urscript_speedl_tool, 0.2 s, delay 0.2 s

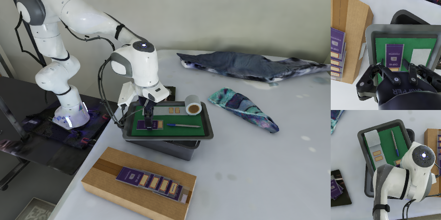R -63 575 607, 0 100 1, 0 -1 100, 68. Camera 714, 0 64 77, 100 0 0

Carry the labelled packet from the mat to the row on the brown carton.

speedl(in_tool([-0.002, -0.001, 0.022, 0.00, 0.00, 0.00]), a=5)
rq_move(59)
